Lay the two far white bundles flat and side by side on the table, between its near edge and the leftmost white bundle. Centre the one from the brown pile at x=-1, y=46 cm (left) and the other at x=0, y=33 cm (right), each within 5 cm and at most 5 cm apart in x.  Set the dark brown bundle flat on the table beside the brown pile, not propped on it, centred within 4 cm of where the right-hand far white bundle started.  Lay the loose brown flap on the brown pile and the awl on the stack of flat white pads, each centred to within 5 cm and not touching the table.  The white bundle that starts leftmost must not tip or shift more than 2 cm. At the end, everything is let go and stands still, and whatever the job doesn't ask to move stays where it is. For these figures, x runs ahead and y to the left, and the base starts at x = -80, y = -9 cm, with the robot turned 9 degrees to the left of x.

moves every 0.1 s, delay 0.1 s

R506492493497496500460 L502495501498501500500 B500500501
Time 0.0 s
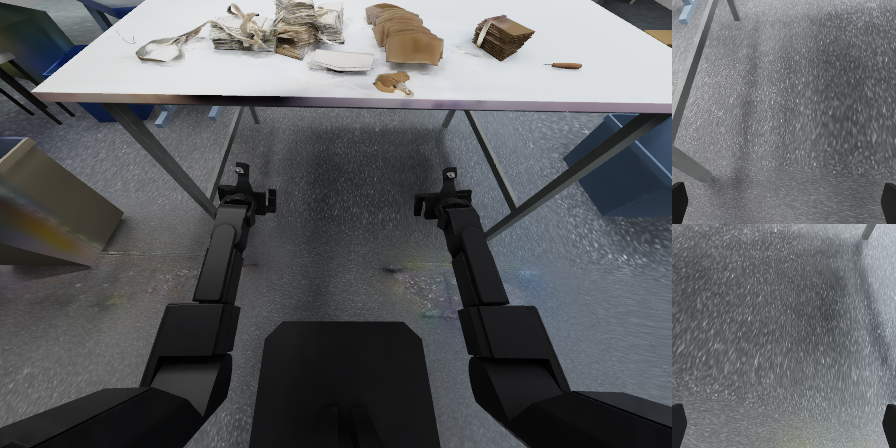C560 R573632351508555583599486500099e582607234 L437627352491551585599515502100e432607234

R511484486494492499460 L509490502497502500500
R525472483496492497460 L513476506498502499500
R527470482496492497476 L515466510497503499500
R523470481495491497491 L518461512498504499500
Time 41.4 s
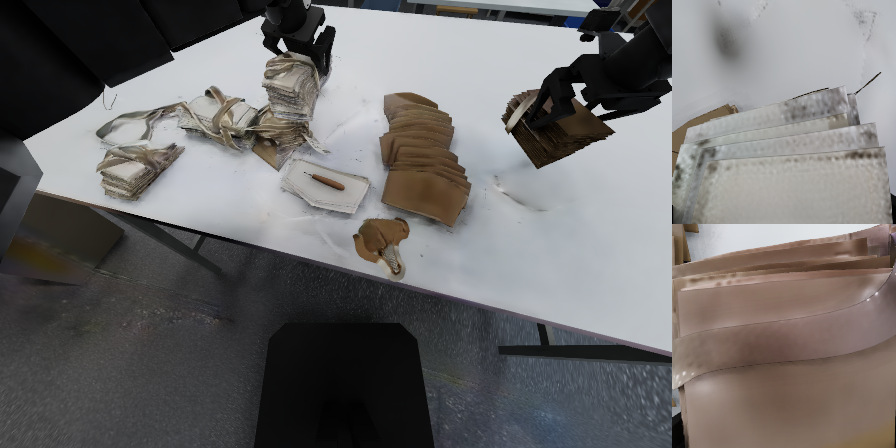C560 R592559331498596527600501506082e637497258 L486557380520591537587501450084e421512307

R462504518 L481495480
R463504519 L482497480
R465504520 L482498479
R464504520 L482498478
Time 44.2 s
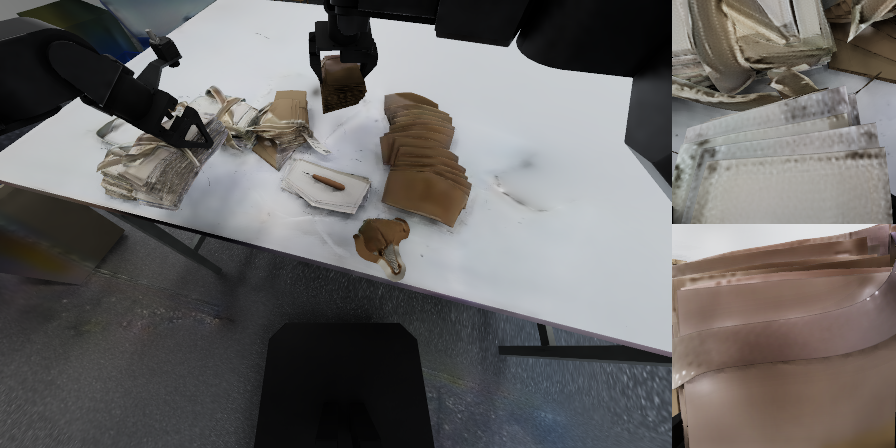C560 R504566377496597525600502506082e556502311 L433570338523590538586501448084e373514260

R497528500 L500522498
R496522500 L499516499
R494519500 L498513500
R494520499 L499512500
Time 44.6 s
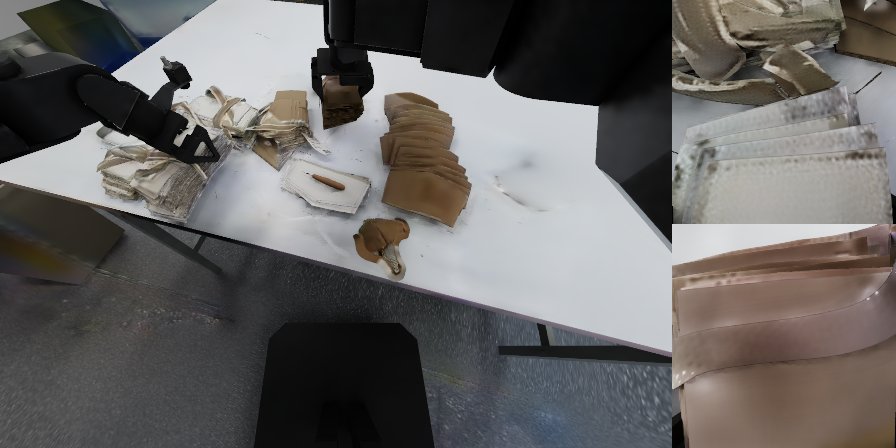C560 R504575378497597525600502504082e555509312 L432576337523590538586500448084e373516260

R495520497 L499511500
R495517497 L499510500
R494511499 L499508500
R495511499 L499508500
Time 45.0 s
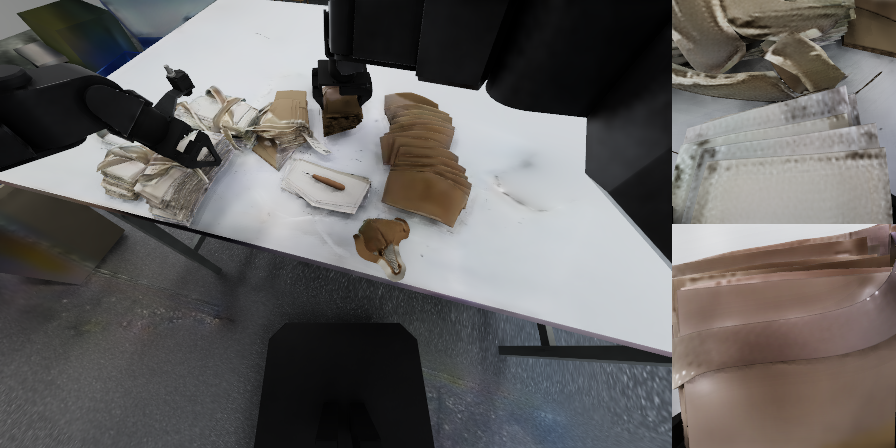C560 R504580378496597524600503504082e554512313 L432579337522590538586500449084e373516261

R495512499 L500508501
R495513499 L500510500
R494515498 L501510500
R494512498501499498519 L501508500499501500518
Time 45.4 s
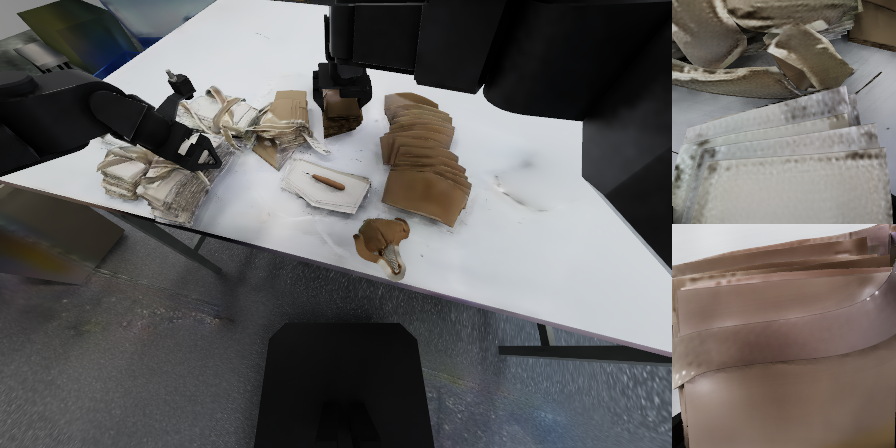C560 R504581378496597525600503504082e554513313 L431581337522590538586500449084e373517261

R495510497500499498519 L502505501499501500518
R494509496500499498516 L501504501499500501516
R494509497 L501504501
R494509496 L503504501
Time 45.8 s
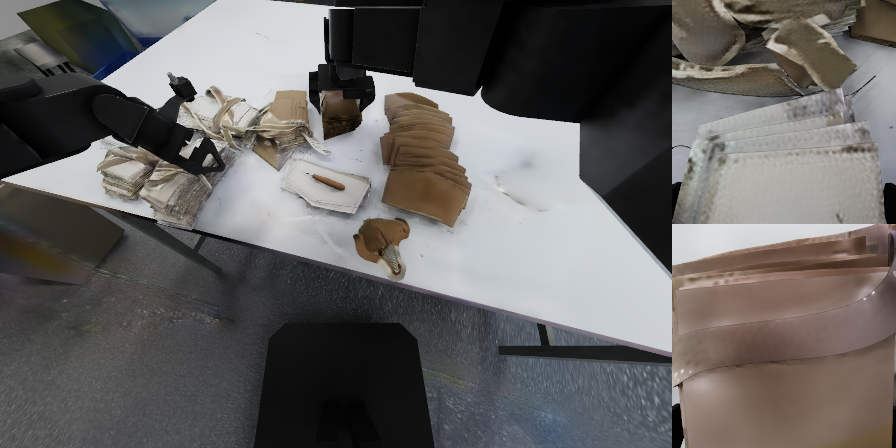C560 R504582379497597526600502504099e554513313 L431581337522590538586501448100e373517261

R494509496 L503504501
R495507496 L501504500
R499504499 L499502500
hold
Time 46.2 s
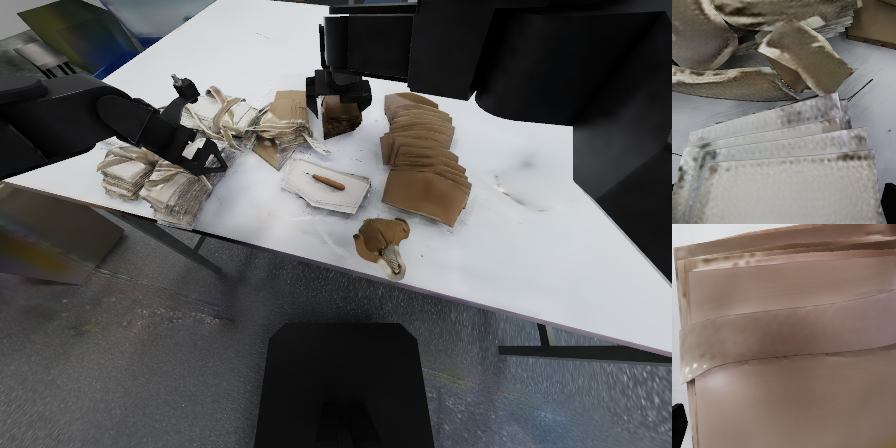C560 R502584377497597526600501506099e552514313 L432582337522590537585500448100e373517262

hold
hold
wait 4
R499483500 L500486500
R499466500 L500472500
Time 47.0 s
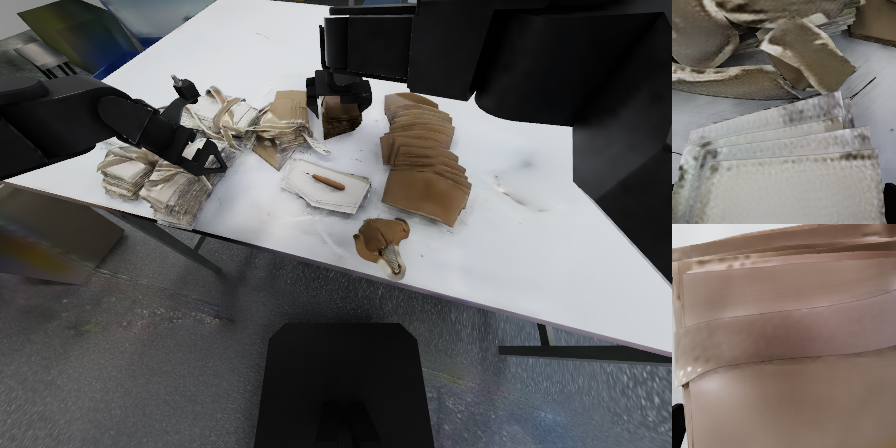C560 R503584377498597525600501505099e552513313 L432582337521591536585501448100e373517262

R500445499 L502453502
R501432497 L503443503503501498500
R507446487502493501460 L497445500504501498500
R515463481502489501460 L486452497503500499500
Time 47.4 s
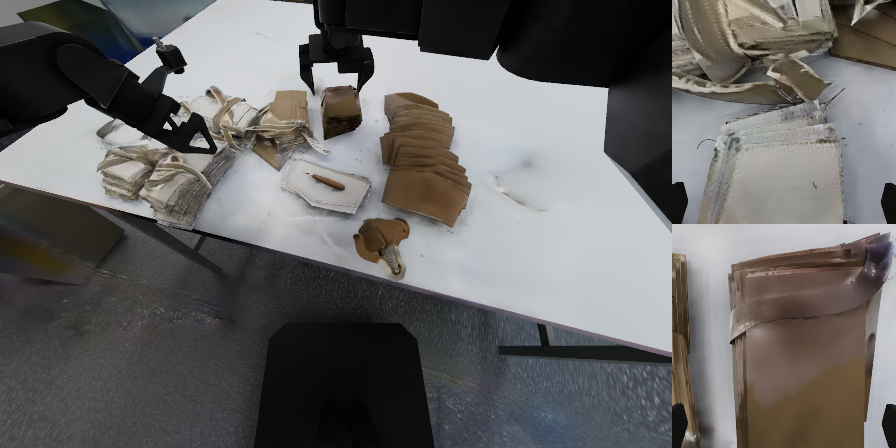C560 R502565376499596527600499507092e554503311 L432568337521591534585500447100e373513260

R519481472500485502460 L476466493
R515488467501481502472 L472476494503499499500
R513491464501480502488 L466486493
R514491464502481502500 L463489494501497499500
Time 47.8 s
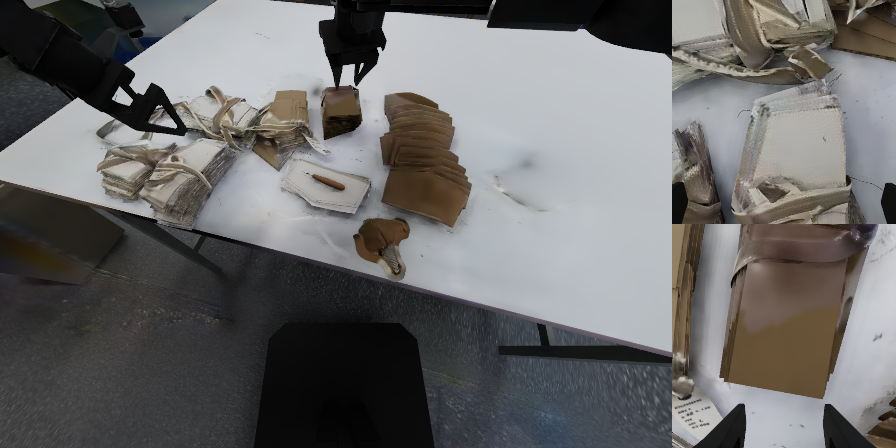C560 R507560365492596527596500528037e570497309 L425558335522591535584500445100e370510253

R516492464503483502500 L464489494501497499500
R516493463502483502500 L464489494502498499500
R516493463502482502500 L467489494502498499500
R517492464503482502500 L468489495501497499500
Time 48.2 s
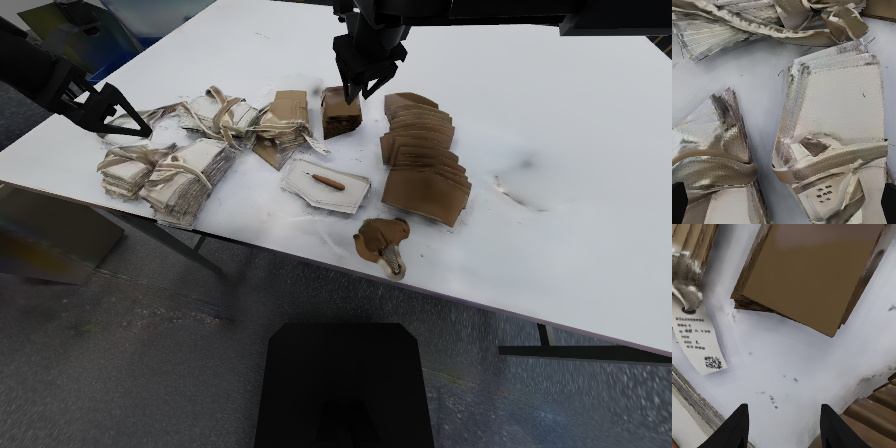C560 R512560352484595526586501551036e585496305 L413556332522591534584500445100e368509245

R518493464503483502500 L481491497502498499500
R518494464502483502500 L491492500502497499500
R517494463502483502500 L497494499
R519495465502484502500e536504481 L499494500
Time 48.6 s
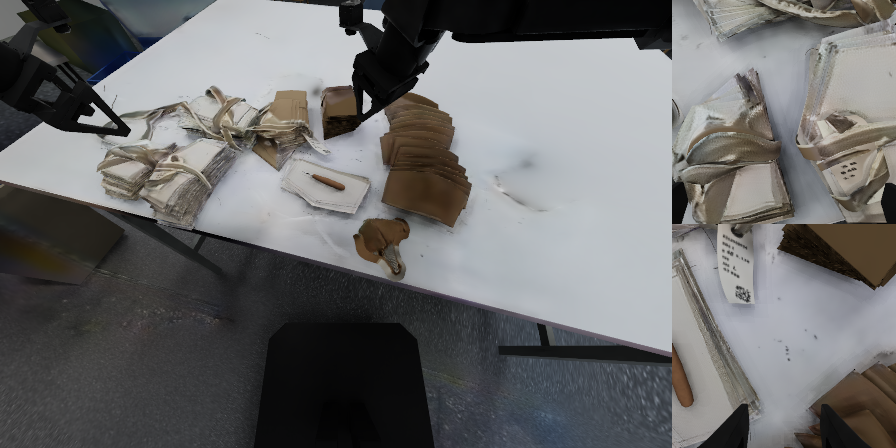C560 R516559338475594523570501571036e598495299 L407555331522591535585500447100e367509241

R519496464502484502500e536505479 L499493500
R517496464501484503500 L499493500
R517500462501483503500 L499495499
R517501464501484503500 L499498499
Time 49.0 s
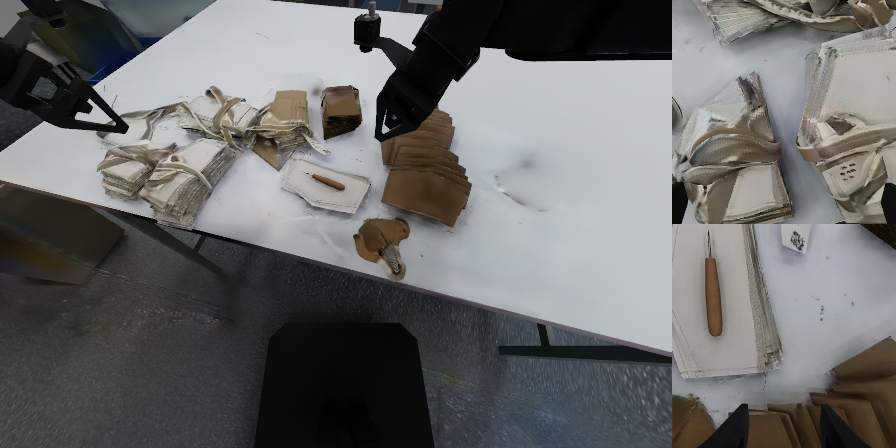C560 R521558325467593519550500587036e609497292 L407554331522591536585500447100e367509241

R518505464500486502500
R517506466500488502500
R512505476500493501500
R511506480500495501500
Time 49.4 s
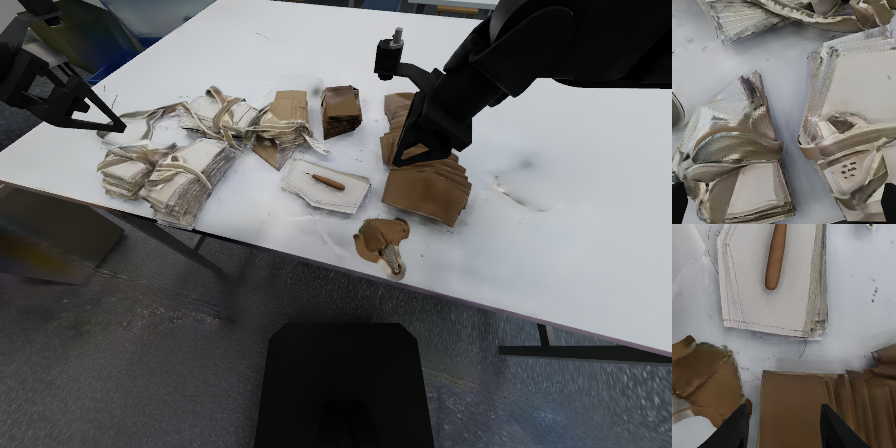C560 R526559312462591513532500595036e618499286 L406553331522591536585500448100e367509241

R510506479500494501500
R513507478499495501500
R510504484499496501500
R508504487500497501500
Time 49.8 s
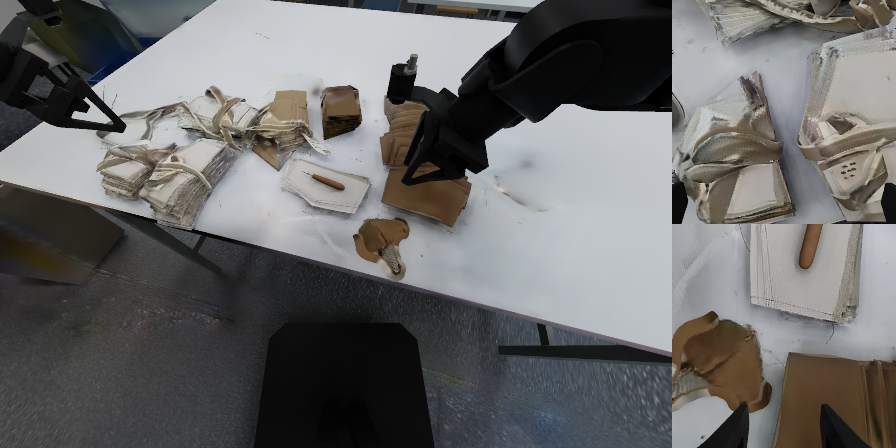C560 R528562306460591510524500597036e621500283 L406553331522591536585500448100e367509241

R507504489500498501500
R508504487499498500500
R507503489500498500500
R507502490500498501500
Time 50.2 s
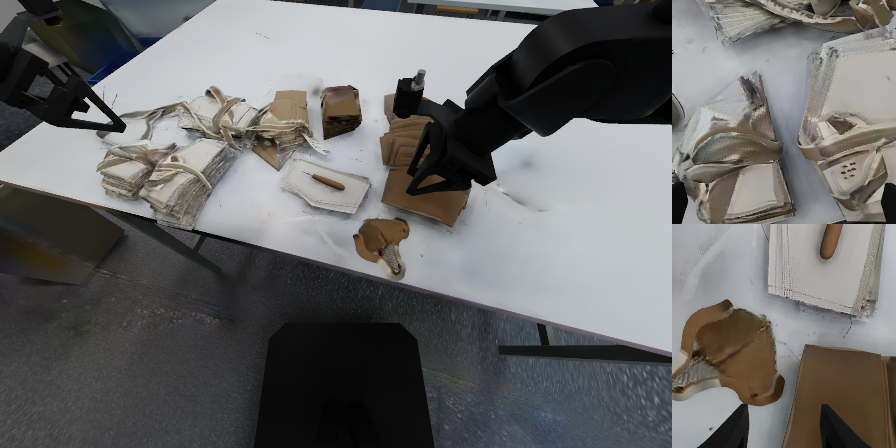C560 R529563302459591509520500598036e623501281 L406553331522591536585500448100e367509241

R507503490499498501500
R507503491
R506502493
R505501495
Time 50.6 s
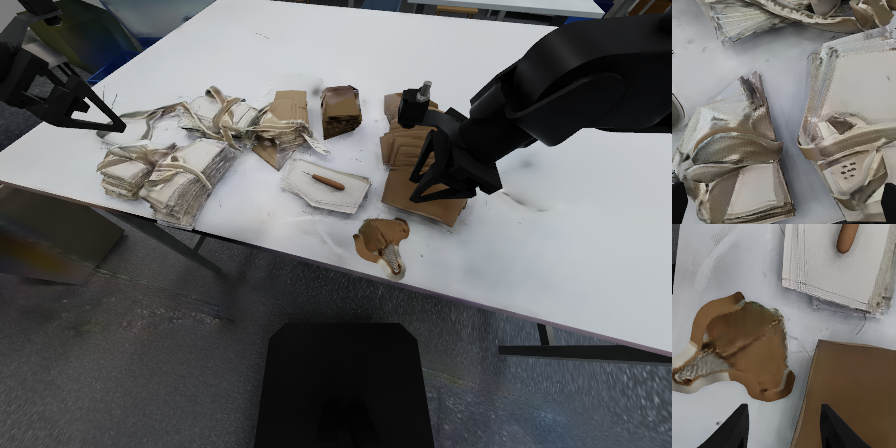C560 R530564300458591507517500599036e624502280 L406553331522591536585500448100e367509241

R504500497
R504500498
R504500497
R504500498
R503500498
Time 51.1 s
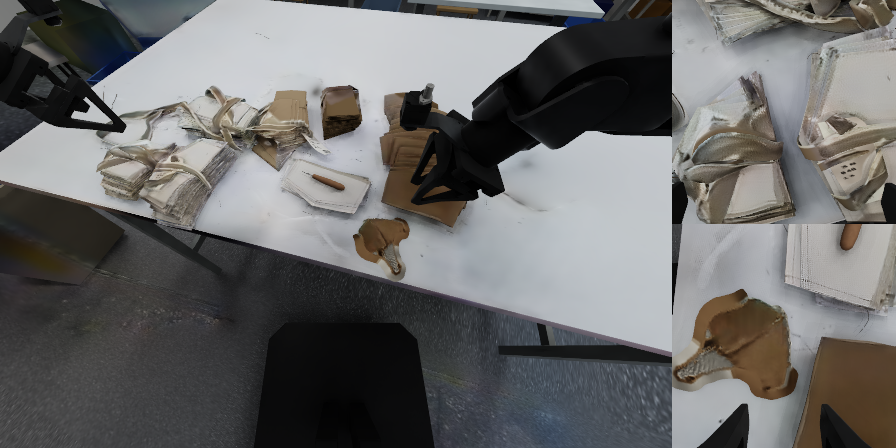C560 R531564299458591507517500599036e625502279 L406553331522591536585500448100e367509241

hold
hold
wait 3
R493509501
R486519501
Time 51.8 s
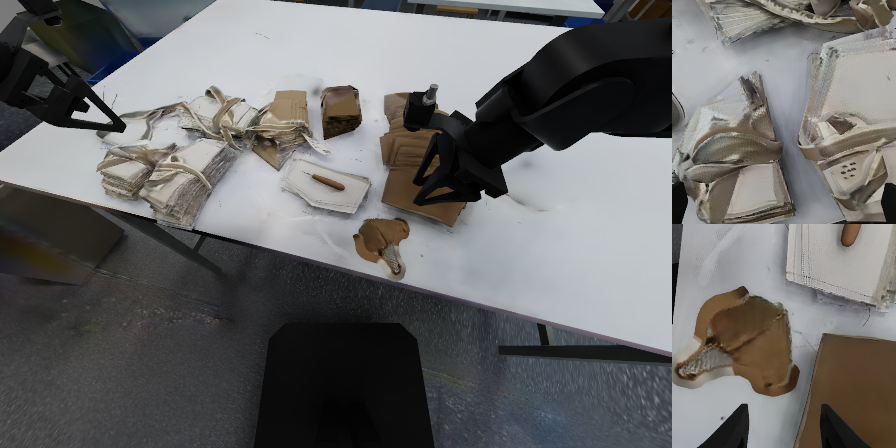C560 R531565299458590508518500598036e625503279 L406553331522591536585500448100e367509241

R480527498
R476527498499498499500
R477526500
R477526500499500500500
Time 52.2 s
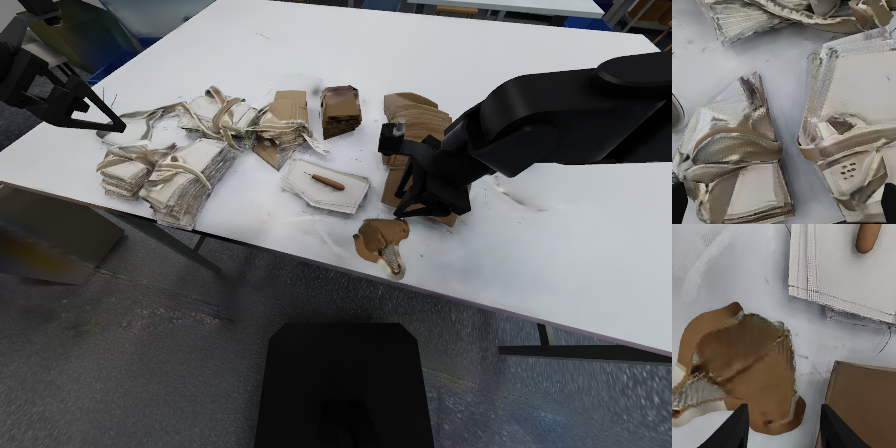C560 R525574299458590508518500598036e620508286 L406553331522591536585500448100e367509241

R484525502
R490524501
R495519503
R495516502
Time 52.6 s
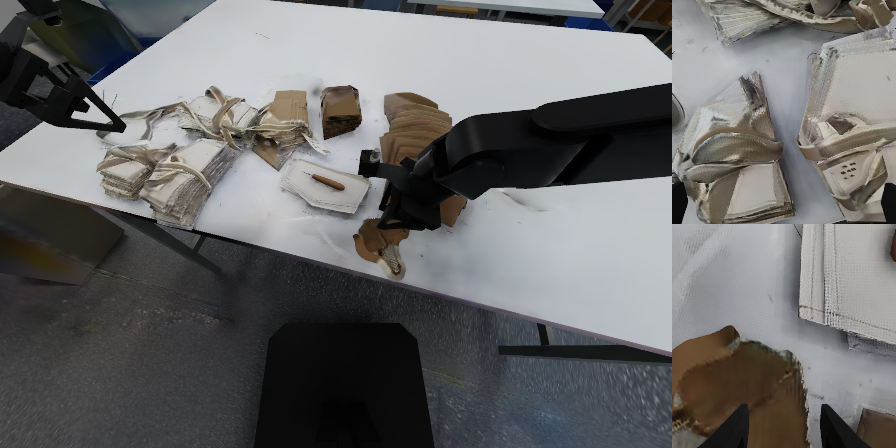C560 R521583299458590507519501598036e615514291 L406553331522591536585500448100e367509241

R495509503
R495505502
R496505502
R496504502
R495504502500499499464
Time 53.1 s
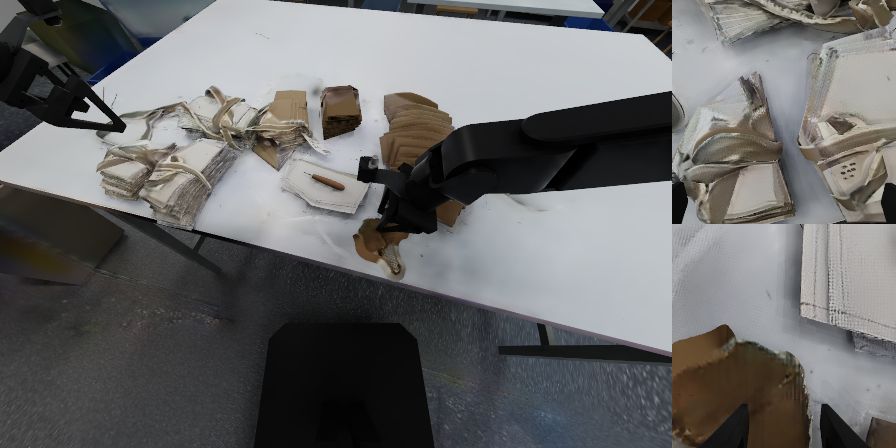C560 R521585299458590508519501598036e614515292 L406553331522591536585500448100e367509241

R495504502500499499464
R498506502499500499478
R498508500499500499490
R499506499499500499491
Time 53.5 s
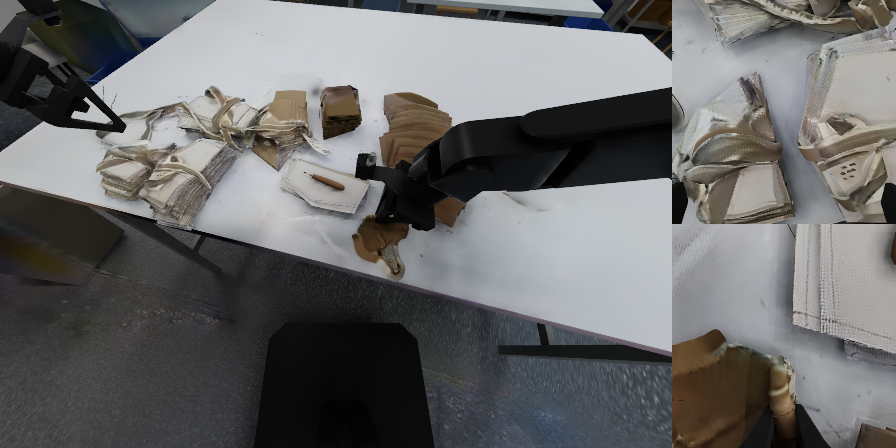C560 R520585300457590509519500598010e614515292 L406553331522591536585500448100e367509241

R498506497499500499491
R498493497
R498479497
R498460499
